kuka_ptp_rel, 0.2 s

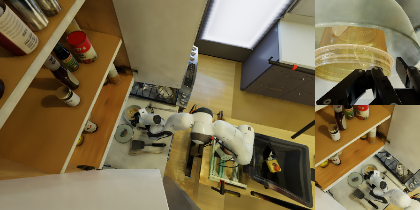R joints -4 53 2 -95 3 194 -4, 822 -46 69, 70 -4 -71, 6 100 0, 28. Camera 506 251 1352, 9 -35 -93, -97 -25 0

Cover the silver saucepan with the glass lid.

PTP_REL {A1 0.24, A2 0.16, A3 -0.23, A4 -0.06, A5 0.11, A6 0.48, A7 0.11}
GRIP(31.1)
